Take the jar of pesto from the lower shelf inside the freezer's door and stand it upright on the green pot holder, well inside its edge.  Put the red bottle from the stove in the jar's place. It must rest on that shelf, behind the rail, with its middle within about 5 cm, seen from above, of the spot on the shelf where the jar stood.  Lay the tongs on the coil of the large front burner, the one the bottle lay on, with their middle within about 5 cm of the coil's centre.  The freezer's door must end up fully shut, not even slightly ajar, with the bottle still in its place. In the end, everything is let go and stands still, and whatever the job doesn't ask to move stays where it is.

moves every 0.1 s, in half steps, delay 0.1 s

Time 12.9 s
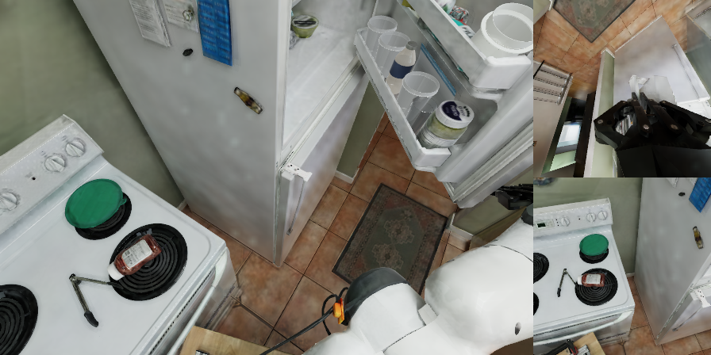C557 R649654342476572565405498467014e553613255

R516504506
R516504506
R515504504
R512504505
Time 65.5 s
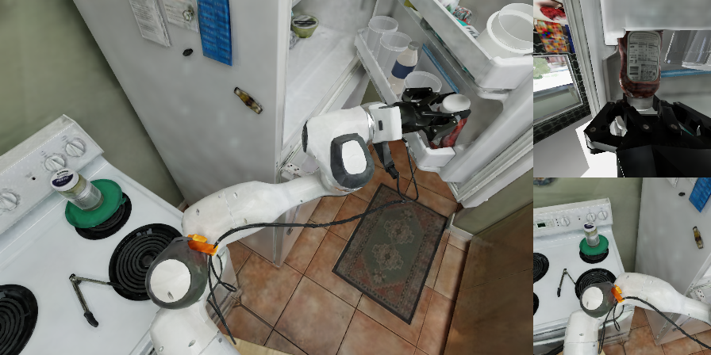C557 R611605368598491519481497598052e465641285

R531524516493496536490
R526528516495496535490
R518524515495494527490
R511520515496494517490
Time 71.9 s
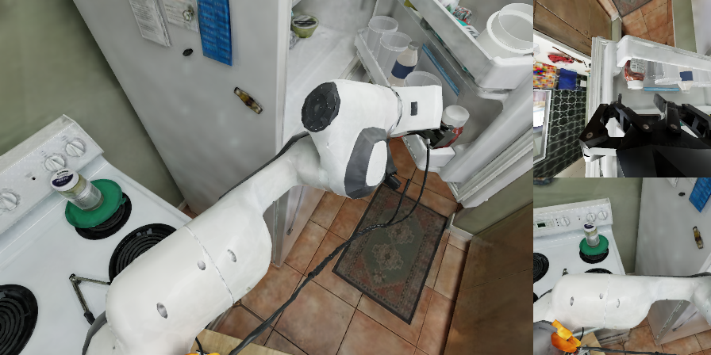C557 R594606357582543538458500591071e467598245

hold
R498496499
R498496499
R498496499
R500496497
R500496497
R500496497
R500496497
R509500471496492502460
R517506442492482504460
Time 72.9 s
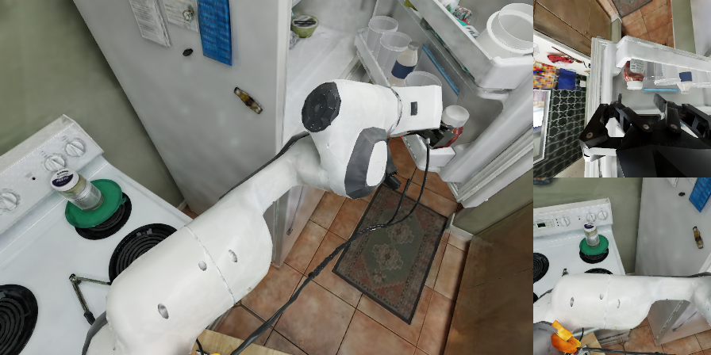C557 R594606357582543538458501591070e467597244

R519510440491480505460
R523522438490472510460
R528534441488466511460
R528536448488466511461
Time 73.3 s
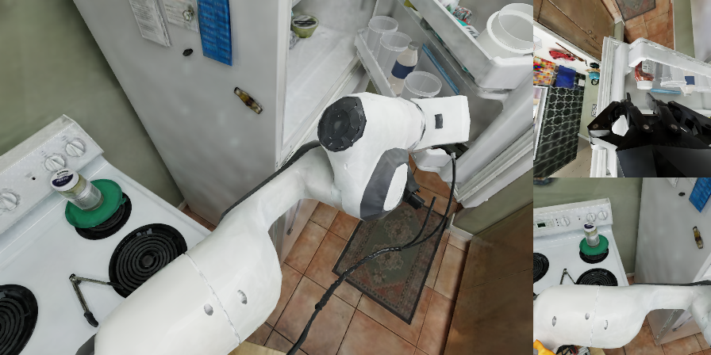C557 R597604346579546541451506587034e469594235

R533542447490464512470
R538544448490462512480
R534542456491464511490
R542546459491462511500
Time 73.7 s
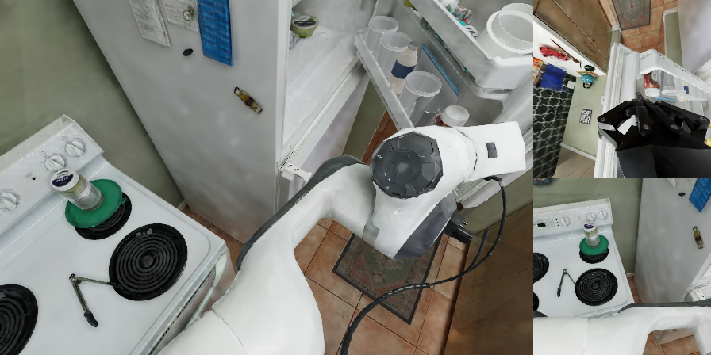C557 R603607335569553549438509578000e476589222

R548550461491460511500
R544550469492462509500
R553554474491462511500
R557558482491460514500
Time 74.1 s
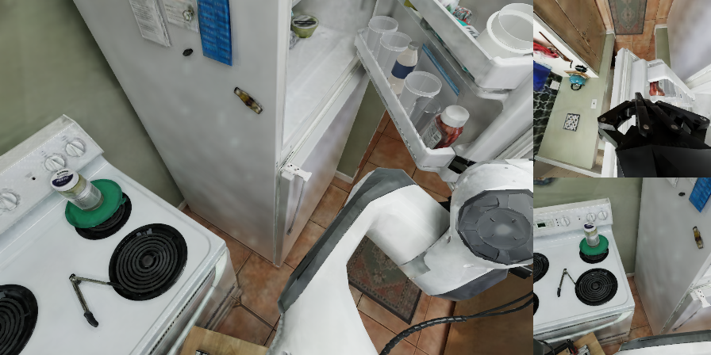C557 R611611325558558557426510566000e486586214

R556554489491460514500
R567550501493460515500
R575546510494460513500
R578546518494460513500
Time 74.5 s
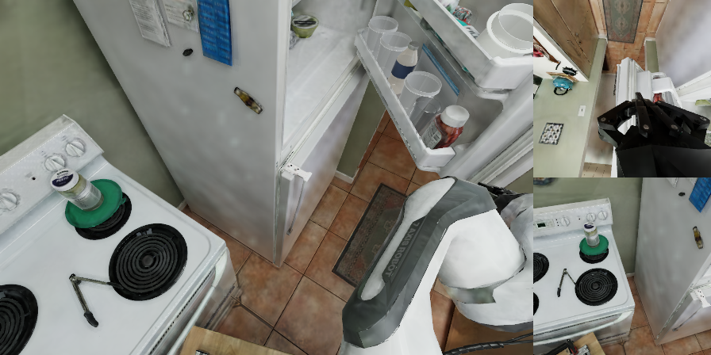C557 R620619319544564564415507552000e496585211

R585548523495460512500
R588548529495460512500
R591548531494462511500
R594552537495462509500
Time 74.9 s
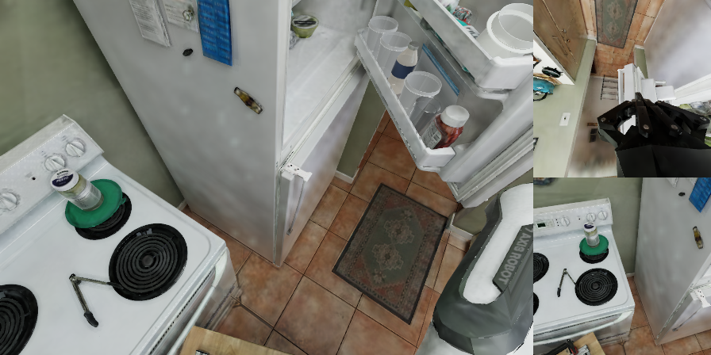C557 R630626317527568568406502535000e508584216

R596554541495462506500
R599558543495460506500
R579546539496470502500
R580548545497472500500
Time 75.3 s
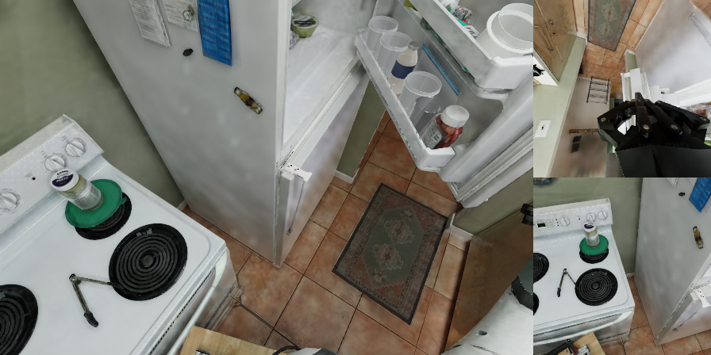C557 R641632318512570570402498518000e521587228

R577552551498470499500
R580558554500466500500
R571552546500472500500
R571558556500472500500
